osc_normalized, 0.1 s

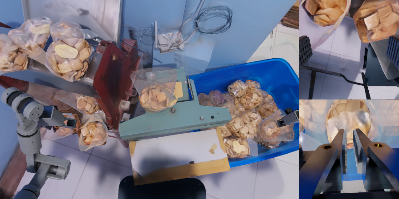R 489 -587 -164, 1 0 -100, 25 -97 0, 8. L 376 429 78, -1 -1 -100, 1 -100 1, 81. Camera 191 74 896, 36 2 -93, 4 -100 0

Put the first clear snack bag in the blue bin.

[-0.030, -0.003, -0.088, -0.001, 0.011, -0.001, 0.85, 0.000, 0.000, 0.000, 0.000, 0.000, 0.000, -1.00]
